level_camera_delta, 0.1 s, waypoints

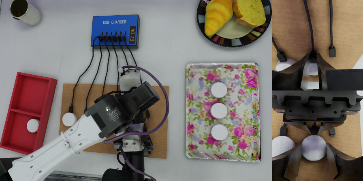R -129 678 -46, -8 37 93, 100 -1 9, 49. L -131 679 -2, -2 98 19, 100 1 6, 12. Camera 705, -19 98 11, 98 19 0

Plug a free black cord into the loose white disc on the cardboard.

R502501498499500499487 L501501504501500499488
